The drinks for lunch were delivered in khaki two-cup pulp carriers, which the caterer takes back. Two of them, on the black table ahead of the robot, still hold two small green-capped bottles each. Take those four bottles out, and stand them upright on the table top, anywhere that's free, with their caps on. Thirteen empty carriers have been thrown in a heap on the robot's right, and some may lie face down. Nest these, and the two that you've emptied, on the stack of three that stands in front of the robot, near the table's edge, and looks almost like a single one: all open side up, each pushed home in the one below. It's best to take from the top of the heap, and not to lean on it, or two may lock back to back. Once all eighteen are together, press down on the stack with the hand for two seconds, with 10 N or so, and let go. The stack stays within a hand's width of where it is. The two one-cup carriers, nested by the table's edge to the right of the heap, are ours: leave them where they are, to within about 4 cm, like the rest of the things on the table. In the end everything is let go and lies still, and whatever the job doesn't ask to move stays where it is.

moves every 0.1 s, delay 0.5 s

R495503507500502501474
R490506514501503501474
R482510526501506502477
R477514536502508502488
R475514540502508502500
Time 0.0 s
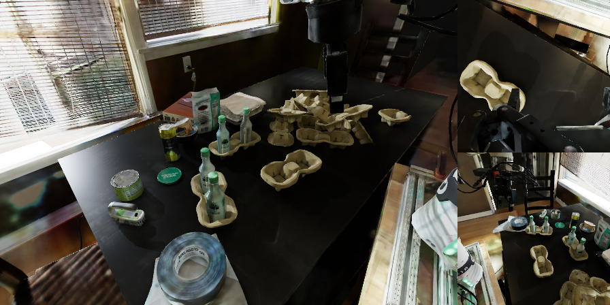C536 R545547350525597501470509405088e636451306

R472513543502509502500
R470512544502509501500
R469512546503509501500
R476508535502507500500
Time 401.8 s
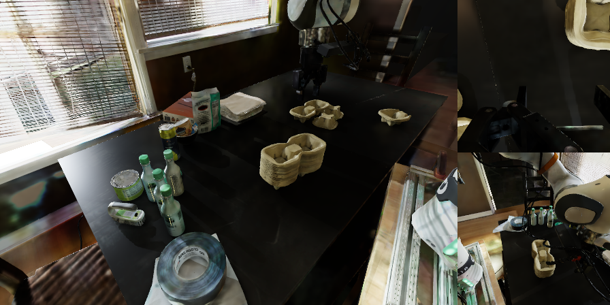C536 R566583444504599489417498445074e589454352

R513506541499498498500
R512507543499498498500
R513507547499498499500
R510507538498498498500
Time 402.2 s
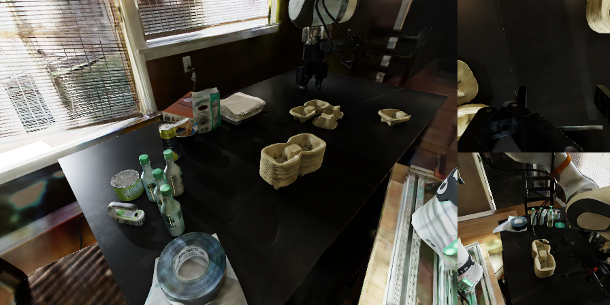C536 R571583454504600491417498444074e587458358

R511510540499498499500
R511512542499497499500
R512514547499497499500
R509513538498498499500
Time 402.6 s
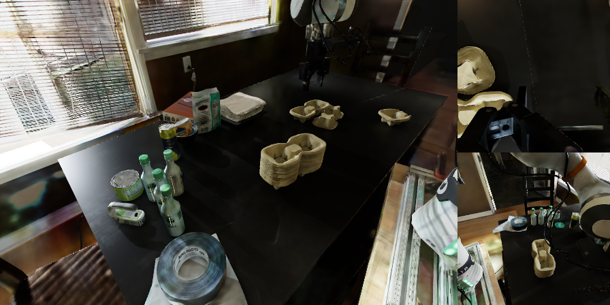C536 R576583465503600493418499443074e585462364

R510517539498498499500e499533535
R510521541499497499500
R511523546
R509521537
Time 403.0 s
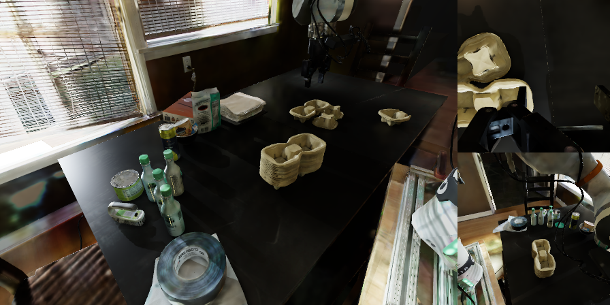C536 R580583476503600495418499442074e585467370

R509525537498498500500
R508529538499497500500
R509532542499497501500
R506528534
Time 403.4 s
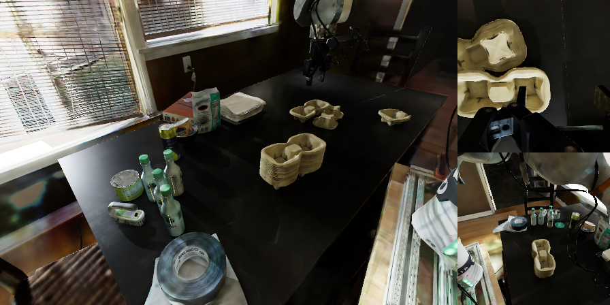C536 R585586486502600497419500442074e585473378

R506530532499498500500
R504530529
R502529528499497500500
R501527525499497500500
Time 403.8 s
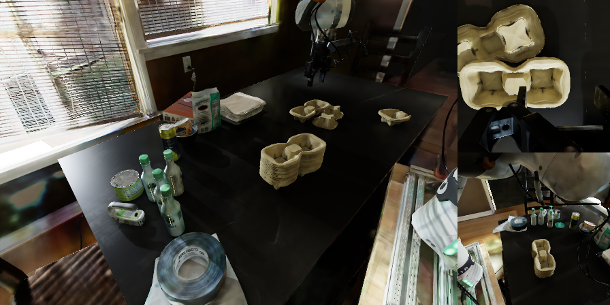C536 R589591496501600498419500441074e587481385

R501525522498497500500
R499520516498498500500
R498518513498498500500
R497517511498498500500
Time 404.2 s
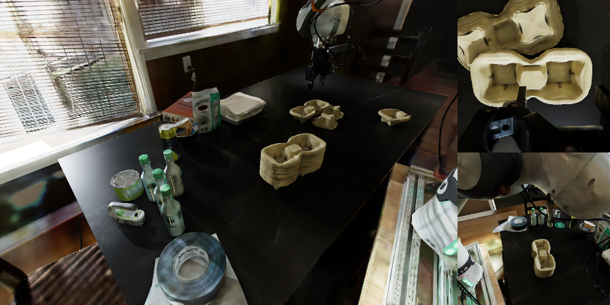C536 R593597503501600500420501440074e589489391

R496517510498498500500
R497517510497498501500
R497517509497498501500
R498517509498498501500
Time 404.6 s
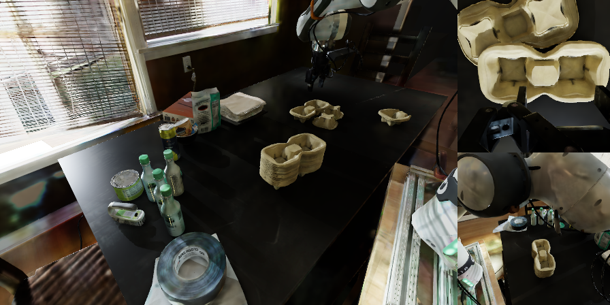C536 R594601508501600501420501440074e590495394

R498516508498498500500
R496514505498498500500
R494513503497498500500
R494511502497498500500
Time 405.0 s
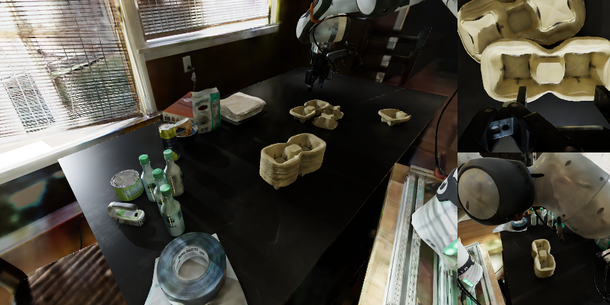C536 R595603510501600501420501440074e591498396

R494511501497498500500
R495510501497498500500
R496509502
R496505504
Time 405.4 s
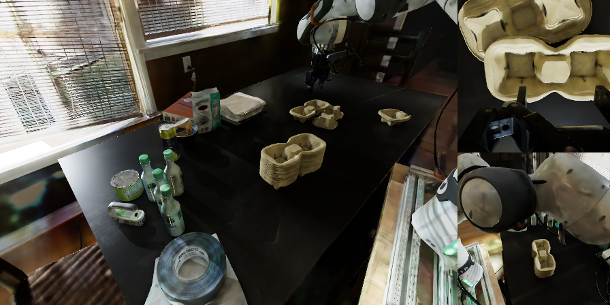C536 R596604512501600501420501439074e592501397

R497501504
R498497503
R499496502
R500497500
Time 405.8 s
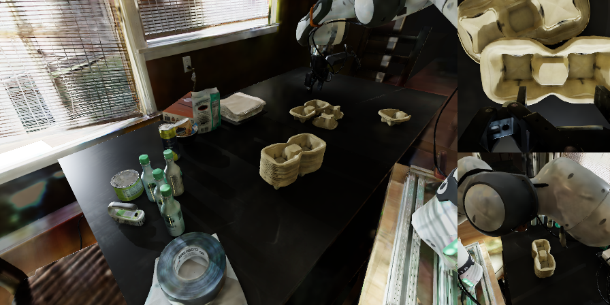C536 R595606511501600499421500439074e592502398

R501498499
R501500498
R501500498
R500500498
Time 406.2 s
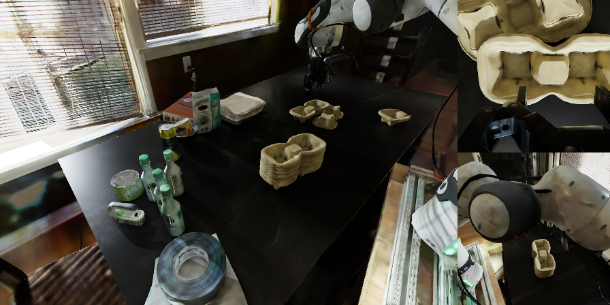C536 R594608512501600499422500438074e592505399

R500500498
R500500498
R500500498
R500500498
R500500498
R500500498
R500500498
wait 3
R499498499
R499498499
R499511499
R498523499500501499500
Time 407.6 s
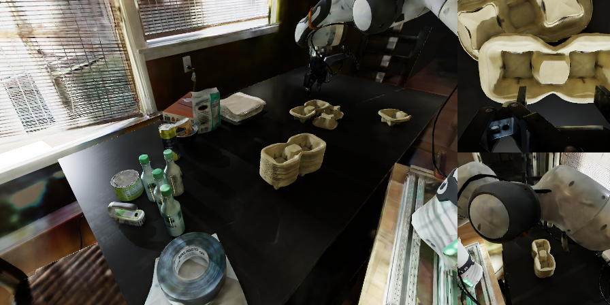C536 R594608512501600498422499438074e593505399

R499537499
R500548502501501497500
R501546505502501497500
R501545508503501497500
R501541510503502498500
R501536512503502498500
R500533513503502499500
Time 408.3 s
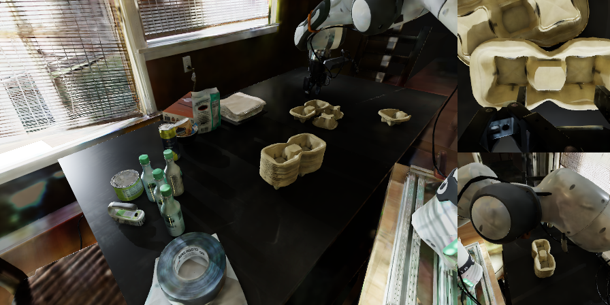C536 R594614510500600496422498438074e592507399

R500523515504501499500
R500516515504501499500
R501509515503502500500
R501506515503502500500
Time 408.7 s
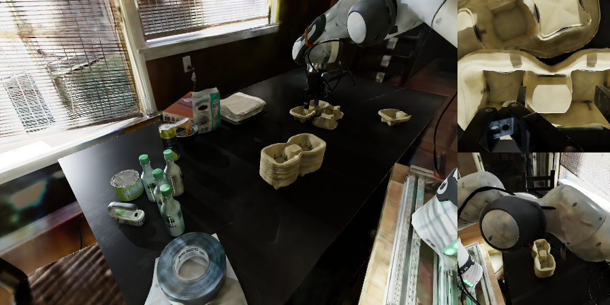C536 R594626508502600495422499438074e591513400

R501505514503502500460
R501506512503502500460
R500506511502501500460
R498504510502500500460
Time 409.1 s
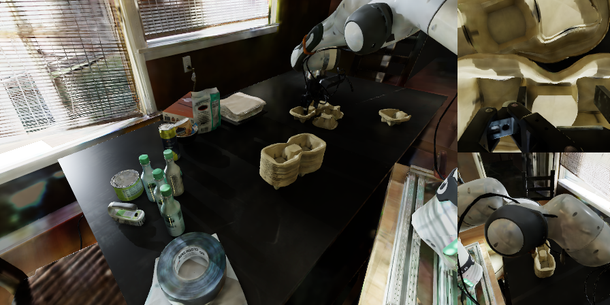C536 R594630508503600496422500438074e591517401

R498503508502500500460
R498503504501500500460
R499495501500500499460
R499487499
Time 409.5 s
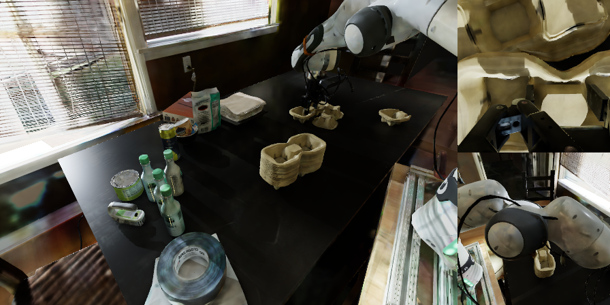C536 R595631510503600497421500439057e592518401

R500476498
R500464497
R501454496
R502447493
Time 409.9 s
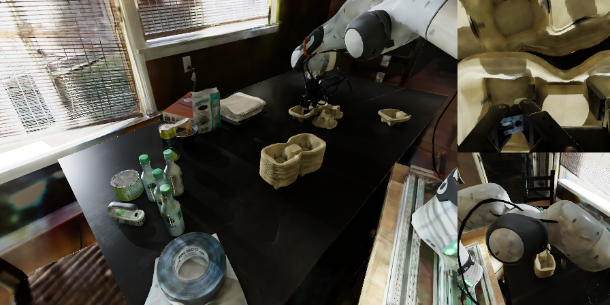C536 R594631512502600498421501439057e593520402

R503445489
R503446485497499498490
R504460482496499498490
R504472480496499498490
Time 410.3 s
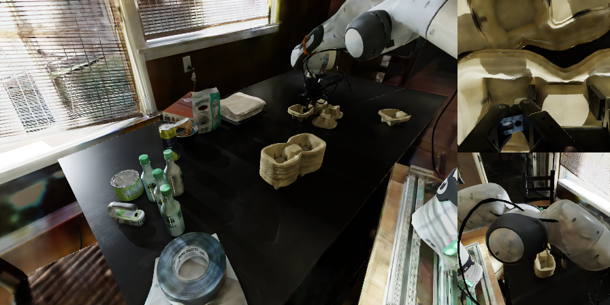C536 R593627514502600500420502440057e593518401

R505483479496499498490
R506488480496499497490
R506488481496498497490
R505487482496498497490
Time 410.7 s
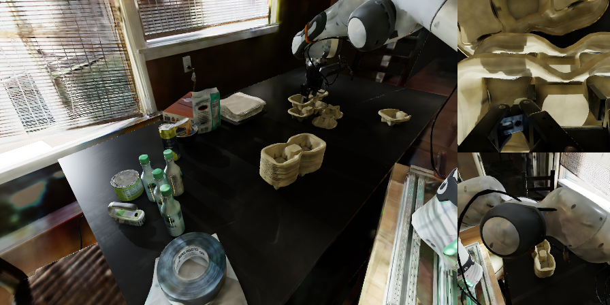C536 R593615516501600502420502440057e593514401

R505487483497498498490
R506491484497499499490
R508498485497500499490
R509504487497501499490
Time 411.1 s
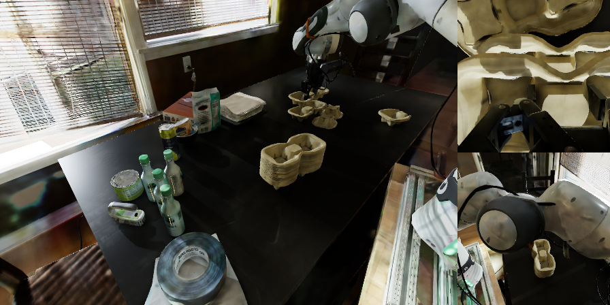C536 R593614515501600501420501440057e592511400

R508508491
R504508496
R501506500
R499502504
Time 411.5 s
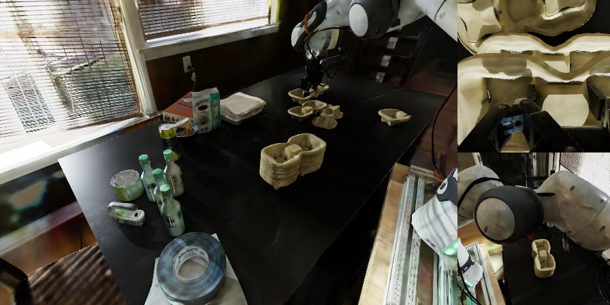C536 R592609514502600501421503438057e591507399

R498500505
R498500505
R499500506
R499500506
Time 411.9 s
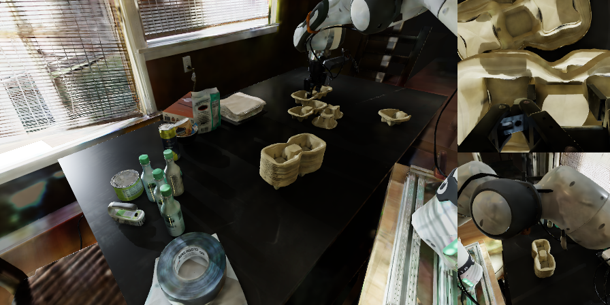C536 R595611510503600498421501439057e591505398

R500500506
R500501505
R500501504
R501502503
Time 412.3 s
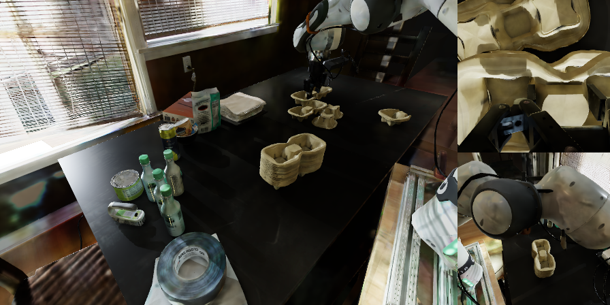C536 R594611510503600498421501439057e591505398

R501502502
R501503502
R501503502
R501502501
R501502501
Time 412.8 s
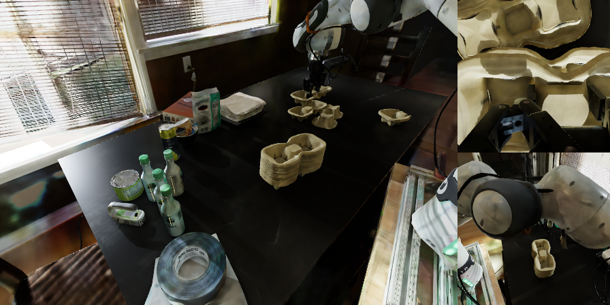C536 R594610511503600499421502439057e591505398

hold
hold
hold
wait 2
R496494492
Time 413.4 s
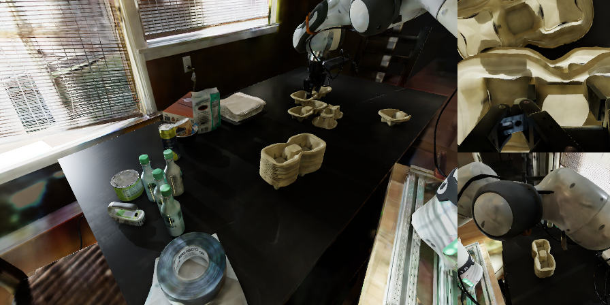C536 R594611511503600499421502439057e591506398

R493489484
R487482472499501501490
R483476459
R482472450
R481471443498502501490
R482472438498502501490
R482474434498502501490
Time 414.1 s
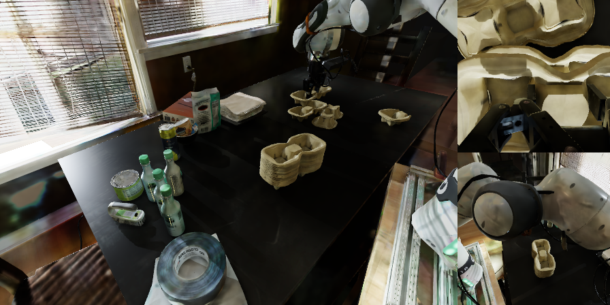C536 R593611511503600500421503439057e590503397

R488481444
R489483443
R489485442498502501490
R487484438
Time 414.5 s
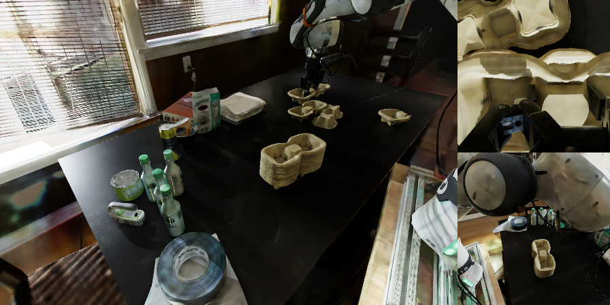C536 R588604503503600500420503440057e585493392

R489487447
R487487445
R486488442499501501490
R485489438
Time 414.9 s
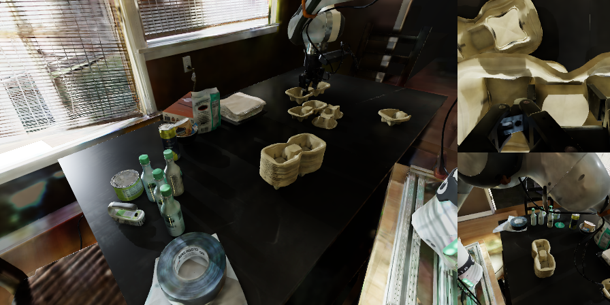C536 R583600492503600499419502441057e582483384

R489491447
R488491444499501502490
R488492442
R486493438499502501490
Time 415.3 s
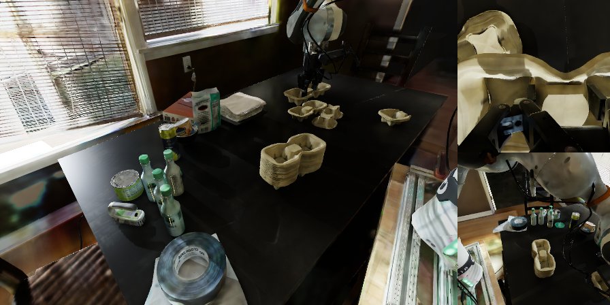C536 R579597483503600499418502442057e581476378

R489494447
R487494445e517472468
R487494443499501502490e520472468
R486494438
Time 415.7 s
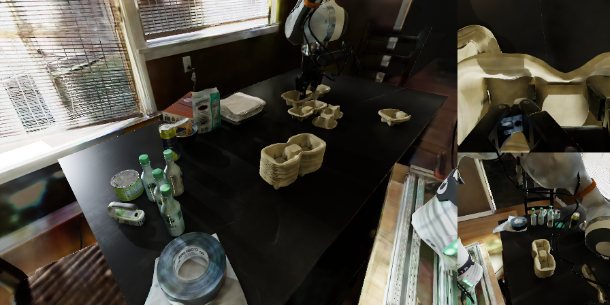C536 R575596472503600499418502443057e581469371

R488494447498500503490
R486493445498500503490
R485493443
R483494438499501502490
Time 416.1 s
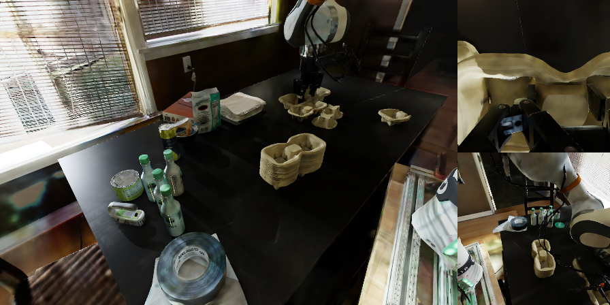C536 R570595462504600499417503445057e581464364

R487495447
R487495445
R487495443
R486495438499501502490
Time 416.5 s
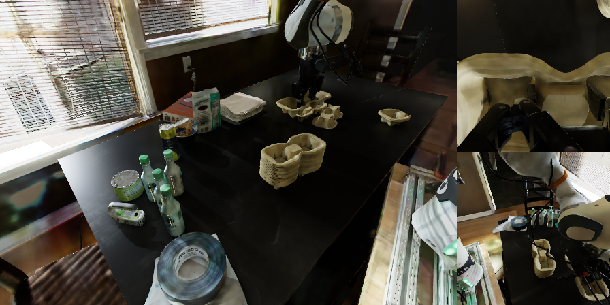C536 R566594451503600498416502446057e584459359

R489496447
R489495446
R489495444
R487495439499500502490
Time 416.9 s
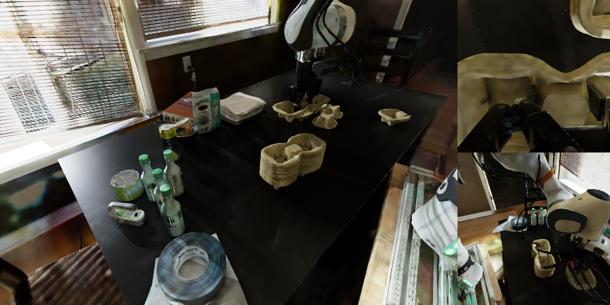C536 R561593439503600498415502447057e587455352

R489496448
R488497446498500503490
R488497444498500503490
R486497439
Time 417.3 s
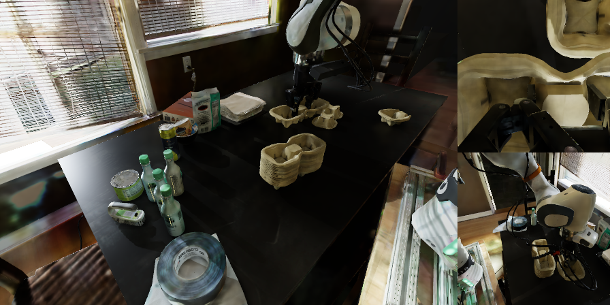C536 R557593430503600498414502448057e591452347

R490498449
R490503449499500502490
R491509449
R496521457
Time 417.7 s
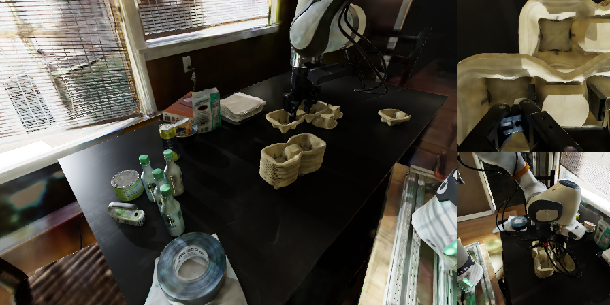C536 R552592418503600498414501450057e595450343

R499531465
R503533475
R505534481
R505531485
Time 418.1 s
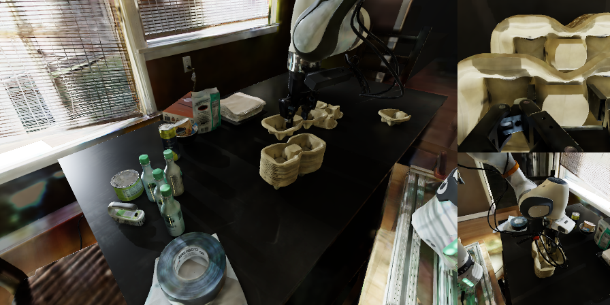C536 R547592408502600498413501450057e598448340

R504528486
R504525486
R505523485497498500490
R507524483496498499490
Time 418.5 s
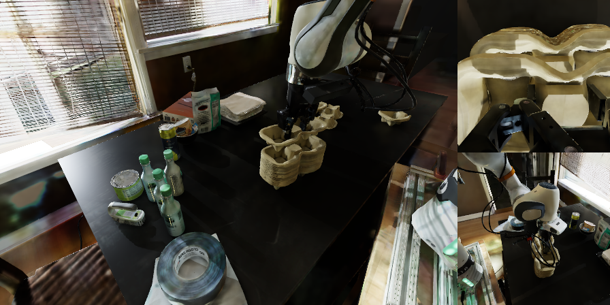C536 R545598402501600499413500451057e595449340

R509522482496498498490
R510523482496497497490
R511524481496497497490
R512526480496497497490
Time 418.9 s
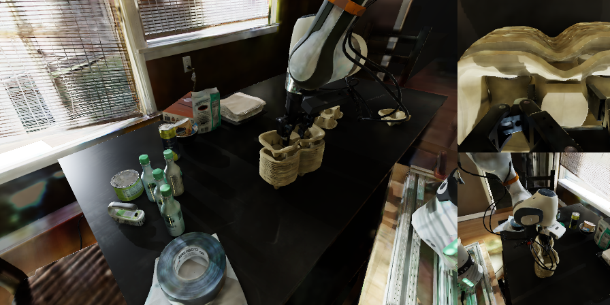C536 R544604403499600500412499452056e589451342

R513528479496498497490
R514527478495498496490
R514527477495498495490
R514527477496498495518
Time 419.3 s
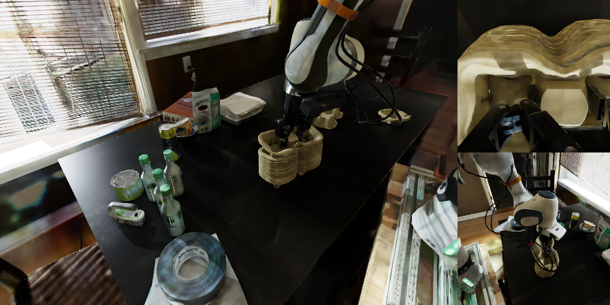C536 R543605404498600500412498452056e587452343

R514527477496498495518
R514527477496498495518
R513524480496498496511
R500500500500500500500
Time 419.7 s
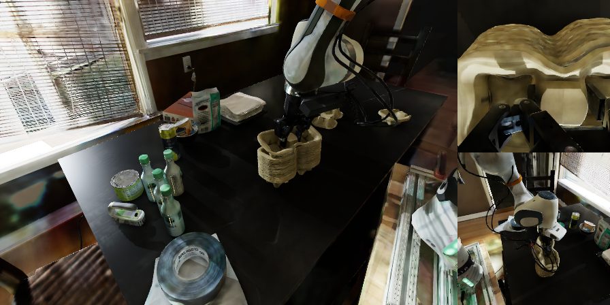C536 R543605404497600501412497452056e586452343

R500500500
hold
hold
R502500498
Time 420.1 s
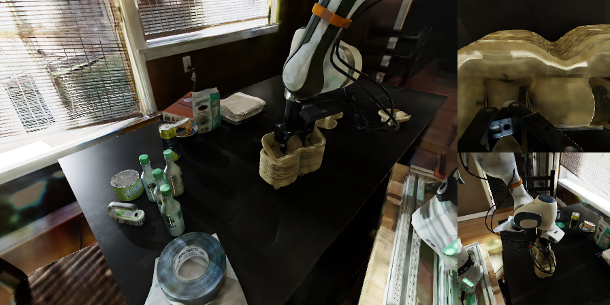C536 R544609402499600499413499452074e584453344

R502500497
R503500496
R503500496
R503500496499500500460
